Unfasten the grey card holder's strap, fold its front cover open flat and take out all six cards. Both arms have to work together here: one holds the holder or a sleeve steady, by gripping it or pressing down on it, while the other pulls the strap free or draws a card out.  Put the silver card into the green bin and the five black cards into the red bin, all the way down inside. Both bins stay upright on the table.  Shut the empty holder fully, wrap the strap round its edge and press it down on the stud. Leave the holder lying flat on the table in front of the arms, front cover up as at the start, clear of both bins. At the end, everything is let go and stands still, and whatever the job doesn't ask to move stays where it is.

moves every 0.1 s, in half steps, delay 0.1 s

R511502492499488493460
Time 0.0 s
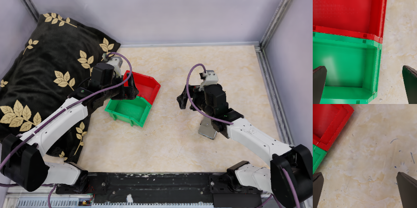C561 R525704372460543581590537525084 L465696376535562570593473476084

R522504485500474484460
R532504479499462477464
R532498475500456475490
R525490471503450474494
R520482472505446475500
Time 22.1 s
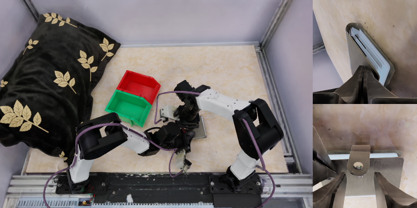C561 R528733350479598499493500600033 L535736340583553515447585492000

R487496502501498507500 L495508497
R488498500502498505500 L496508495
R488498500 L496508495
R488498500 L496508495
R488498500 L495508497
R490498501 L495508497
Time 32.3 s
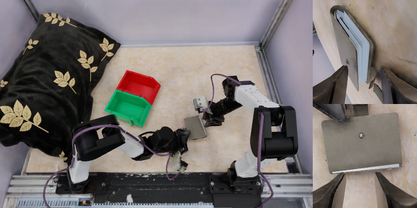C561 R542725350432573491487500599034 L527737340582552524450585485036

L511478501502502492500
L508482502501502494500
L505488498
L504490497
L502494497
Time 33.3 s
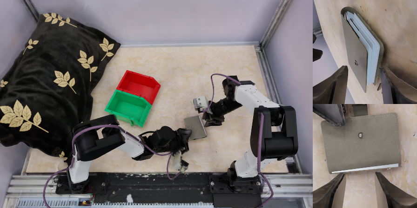C561 R542725351432573491487500599034 L529735340584549523453587487036

L500496500
L500496500
L500496500
hold
hold
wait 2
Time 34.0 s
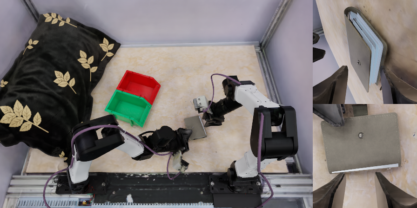C561 R542725351432573491487500599034 L529734340584549523453587487036

hold
L506502501
L511502504
L518502505501500498500
L518508505
L510518503
L505522503
L502520501
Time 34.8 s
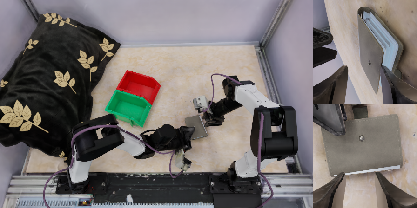C561 R542725351432573491487500599034 L532731342586545524457589488036

L500518500500498504500
L500512500501498503500
L500506500
L498506499
L498506499
L500506500
L500508500
L498508499
L498506499
L498508499
L497508501
L499506502
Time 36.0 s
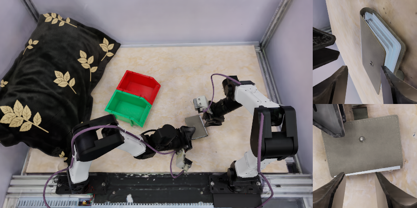C561 R542725351432573492487500599034 L532731342586545524456589488036

L499506502
L499504502
L500506500
L498506499
L500504500
L500504500
L500504500
L500504500
L498504499
L496508500
L494512499
L494518499498500503500
L494524499
L494528499497500505500
L494526499
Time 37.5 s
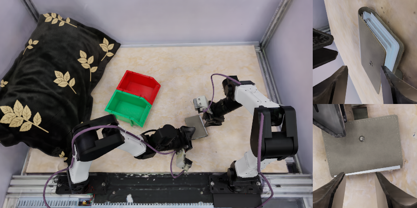C561 R542725351432573492487500599034 L532732342585546525455589488036

L496520500
L498520499
L500520500
L502520501
L502520501
L500522500
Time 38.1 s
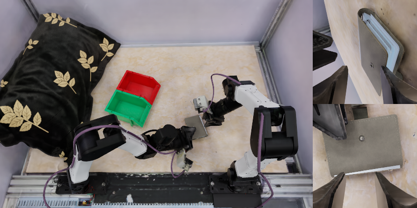C561 R542725351432573492487500599034 L533732342585546525456589489036

L498520499
L495520497
L495520497
L495522497
L495520497
L495520497
L495520497
L495520497
L493520496
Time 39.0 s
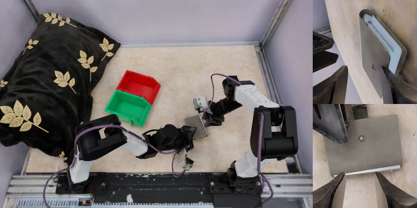C561 R542725351432573492487500599034 L534732342586545525456589489036

L493518496
L493520496495500504500
L493518496495502504500
L493508496495500504500
L492498498495498504500
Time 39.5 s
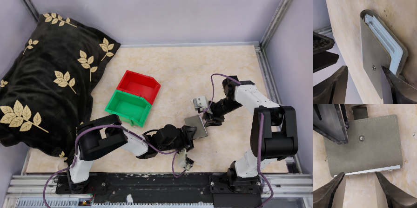C561 R542725351432573492487500599034 L534732343586544525457590489036

L490492497495496504500
L489484496495496504500
L481484494495496504500
L473484492495496504500
L470492492496496503500
L472498493
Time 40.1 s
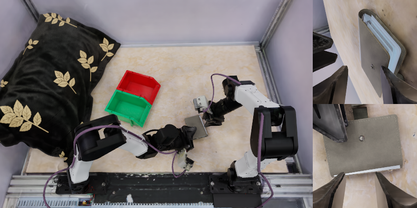C561 R542725351432573492487500599034 L533732342585547525455589487036

L476500494
L479506497
L479510497
L480516498
L480518498
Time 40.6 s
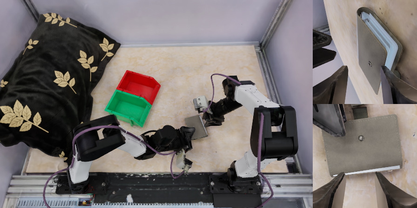C561 R542725351432573492487500599034 L532732341585545525456589488036

L482518499
L482518499
L483518498497498505500
L483518498497498505500
L483518498497498505500
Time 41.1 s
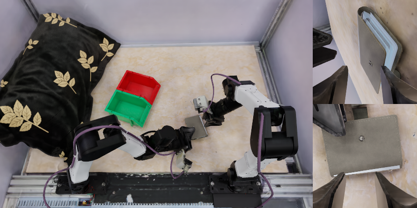C561 R542725351432573492487500599034 L532732342586544526457590488036

L483518498497498505500
L483518498496498507500
L495502502
L510472508504498493500
L510472506504500493500
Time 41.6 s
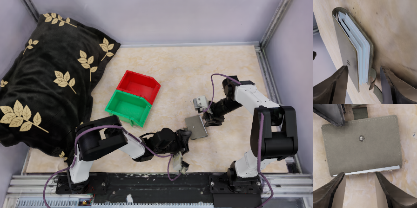C561 R542725351432573492487500599034 L529737340583550525452587485036

L510472506504500493500
L510474506504500493500
L511474504504500493500
L511474504504500493500
L510474506504500493500
L510476506504500493500
L511476504502500492500
L510478503502500492500
L508484502503500495500
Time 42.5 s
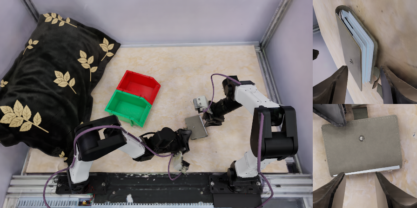C561 R542725351432573492487500599034 L529736341583549526453587485036

L503490502
L504492500
L503494502
L503494502
L508494502
L514494503502502497500
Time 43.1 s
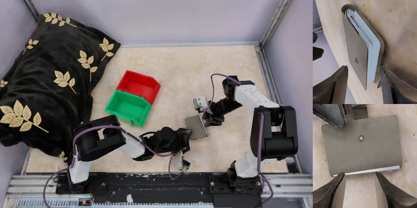C561 R542725351432573492487500599034 L530735341584548526454588486036

L518496505
L518502505
L512512502
L505520498
L502522497498502503500
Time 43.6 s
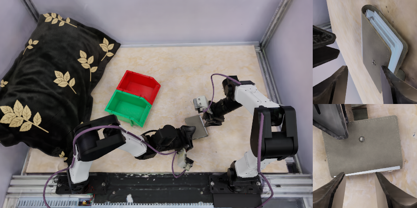C561 R542725351432573492487500599034 L533730343586544527458590488036

L502522497
L505516496499502502500
L506512497
L508510498500502500500
L508508498
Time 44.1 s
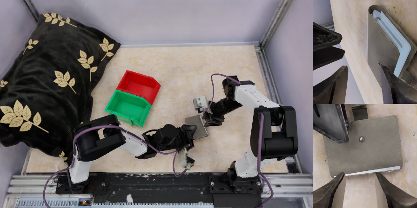C561 R542725351432573492487500599034 L534729343586542527459591488036

L506510497
L505516496
L500518496
L498520495
L498522495
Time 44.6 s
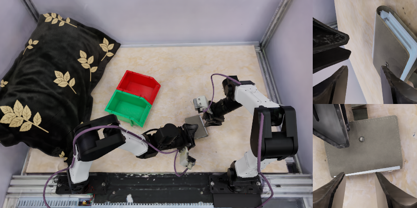C561 R542725351432573492487500599034 L535728343587541528461591488036

L498522495
L498522495
L498520495
L498520495
L498518495
L500514496
L500506496
L502502497
hold
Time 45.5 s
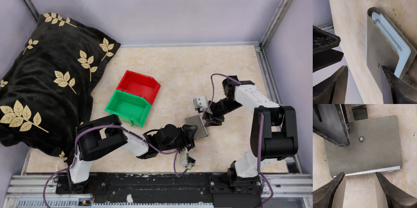C561 R542725351432573492487500599034 L535730343586543527459590488036

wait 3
L487500495
L474502493
L461502488498500503500
L452498487
L463494493499498502500
L474502497498498503500
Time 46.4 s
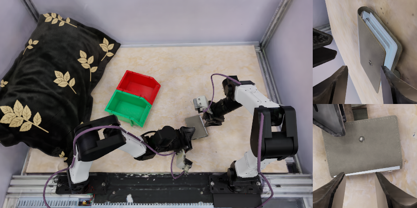C561 R542725351432573492487500599034 L531732341585545526457589487036

L486504501
L487510502498498503500
L492510502
L495512504
L499516506
L503516506
L502514505
L500506504
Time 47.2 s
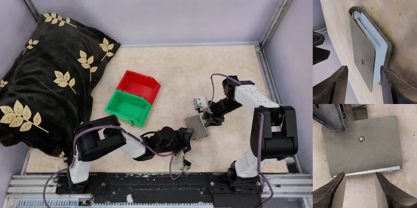C561 R542725351432573492487500599034 L531734341585547526455589487036

L502504505
L503504506
L508504507
L506506506
L502508505
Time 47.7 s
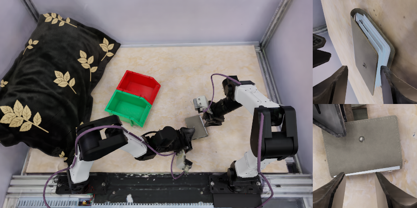C561 R542725351432573492487500599034 L533733342585546526456589487036

L498508503
L496508503
L496508503
L496506503
L496506503
L498504503
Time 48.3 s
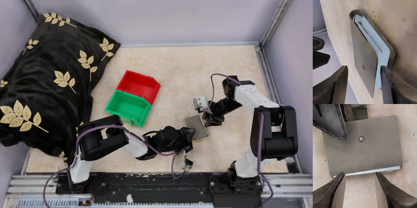C561 R542725351432573492487500599034 L533734342585547526455588487036

hold
hold
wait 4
L501498503
L503498504
L503496504501500498500
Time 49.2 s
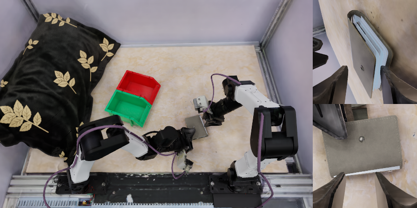C561 R542725351432573492487500599034 L533734342585547526455588486036

L501494503
L502492501
L503488499502500497500
L506482501
L510476503504500493500
L511470504504500493500
L515466506505500491500
L513468505505500491500
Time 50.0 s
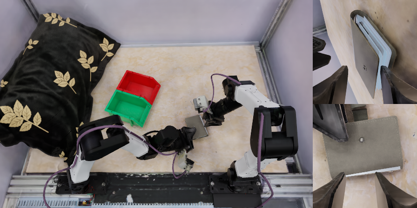C561 R542725351432573492487500599034 L534734342585546526456589487036

L510470503505500491500
L506474501504500493500
L506476501504500493500
L506476501504502493500
L506476501504502493500
L506476501504502493500
L506476501504500493500
L506478501504500493500
L506478501503500495500
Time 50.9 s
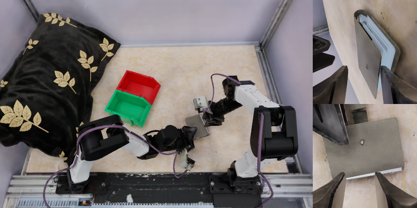C561 R542725351432573492487500599034 L535732343585545526457589487036

L503480502
L502484501
L502490501
hold
L500504500
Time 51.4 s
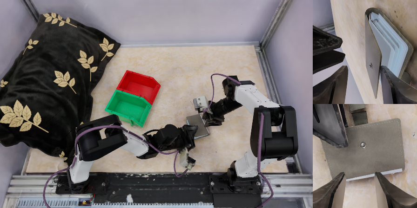C561 R542725351432573492487500599034 L535729343587542527460591488036

L498506499
L498506499
L498506499
L499506497
L499506497
L498506499
L499506497
L499506497
R523484513500500500466 L507500504
R544468524500500500466 L516494509
R542468523500500500479 L515496510
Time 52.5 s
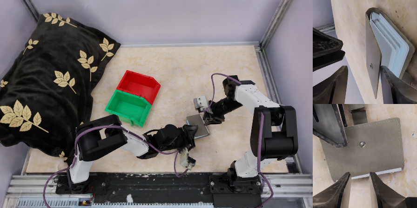C561 R545724353432573493489499599000 L536728343587542527460591488036

R549466518 L521490516499500502510
R552468506494496499500 L525488521497500505510
R568470510493500496500 L535488531497500505507
R581474515492504493500 L541492537497502505500
R583488507490506492500 L543510538495502509500
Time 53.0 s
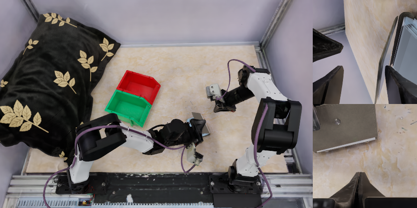C561 R557717362431572499494495600000 L545719347589537528464593490046

R587498505488508489500 L542534539495502513500
R561504493489504491500 L524556527493502517500
R562506495490506490500 L522564522491502516500
R561506497490506490500 L523562520491504516500
R557504500491506491500 L525554521493504512500
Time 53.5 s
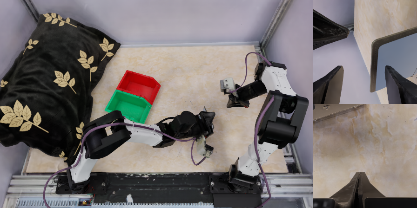C561 R570716366433574503501497600000 L553718352588538528464593491046

R542506494490502492500 L529554523494502510500
R518504485491498495500 L524558522491502511500
R503502481491496495500 L527560522491502511500
R503500481491496495500 L514558517491502511500
R502502483491496495500 L507558513494502510500
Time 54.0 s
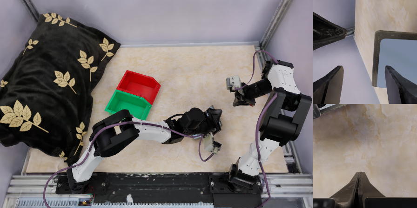C561 R575717367434575505504497600000 L561719356588538528463593491046

R502500483491496495500 L505558512492502510500
R502500485493496496500 L507558513492502510500
R500500491 L508558514492502510500
R500500496 L507558513492502510500
L507556513493502508500
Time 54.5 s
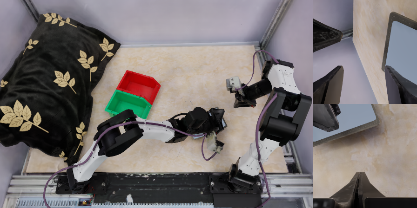C561 R575717365436577501503501600000 L563721357588538528463592490046

L505556512493502508500
L500554509492502510500
L495550509492502510500
L492546507493502508500
L492546507493502508500
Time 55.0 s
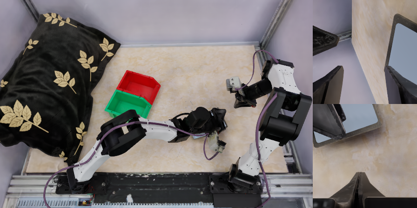C561 R575717365436577501503501600000 L565722358588539528462592490046

L492544507493502508500
L492546507493502508500
L493542505493502508500
L495530502496502507500
L499512497
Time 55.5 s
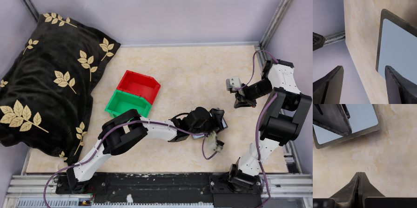C561 R575717365436577501503501600000 L563728359586543527459590488046

L502498497
L504492497
L503492499
L503492499
L503494499
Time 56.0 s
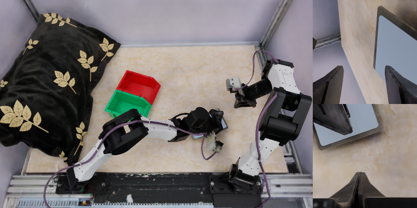C561 R575717365436577501503501600000 L564729359586543526458590488046

L501496498
L501496498
hold
hold
hold
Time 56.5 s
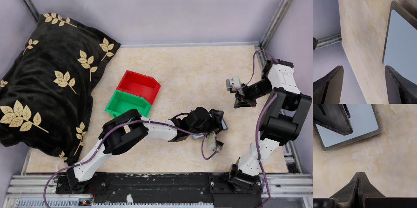C561 R575717365436577501503501600000 L564728359586543526458590488046

hold
hold
hold
hold
L476498482501500498460
